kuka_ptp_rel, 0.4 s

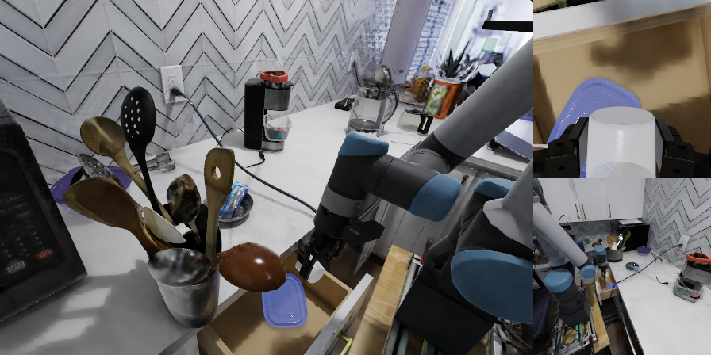R joints -175 -91 158 -160 -76 199, 239 216 3, 2 25 -97, 23 94 25, 42. Camera 76 576 463, 56 -63 -53, -72 -69 6

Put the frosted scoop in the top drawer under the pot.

PTP_REL {A1 11.89, A2 20.33, A3 -4.11, A4 -18.59, A5 -1.40, A6 9.23}
GRIP(2.6)
